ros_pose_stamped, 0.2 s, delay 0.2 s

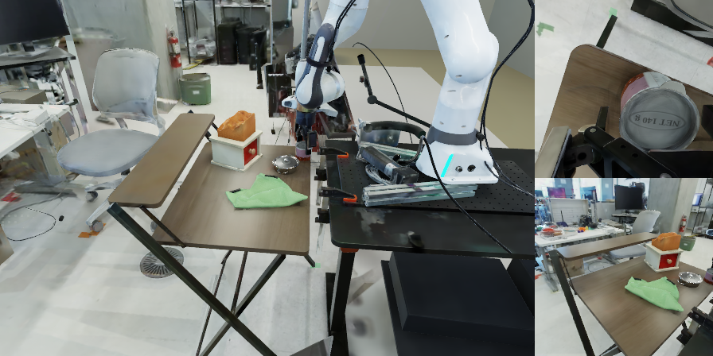R 426 -231 36, 0 0 -100, -44 90 0, 89. Camera 382 1009 675, 13 -84 -53, -99 -15 0
pose: {position: {x: 0.4263, y: -0.2306, z: 0.0359}, orientation: {x: 0.224, y: -0.975, z: 0.002, w: 0.002}}
gripper: {position: 0.0887}

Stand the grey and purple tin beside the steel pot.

pose: {position: {x: 0.4251, y: -0.2306, z: 0.0670}, orientation: {x: 0.222, y: -0.975, z: 0.001, w: 0.004}}
